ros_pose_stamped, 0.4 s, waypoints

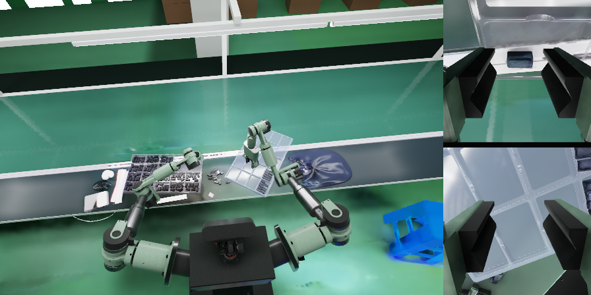R 518 -194 125, 1 -6 -100, -83 -56 2, 37. L 637 148 56, 42 -5 -91, 12 99 0, 36. Camera -186 23 1361, 56 -3 -83, -10 -100 -3
right_pose: {position: {x: 0.5178, y: -0.1942, z: 0.1247}, orientation: {x: 0.883, y: -0.468, z: 0.018, w: 0.023}}
right_gripper: {position: 0.0371}
left_pose: {position: {x: 0.6368, y: 0.1477, z: 0.0558}, orientation: {x: 0.057, y: 0.974, z: -0.012, w: 0.217}}
left_gripper: {position: 0.0355}

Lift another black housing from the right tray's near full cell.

right_pose: {position: {x: 0.5162, y: -0.1971, z: 0.1218}, orientation: {x: 0.885, y: -0.464, z: 0.022, w: 0.022}}
right_gripper: {position: 0.0382}
left_pose: {position: {x: 0.6357, y: 0.1487, z: 0.0609}, orientation: {x: 0.057, y: 0.974, z: -0.012, w: 0.218}}
left_gripper: {position: 0.0391}
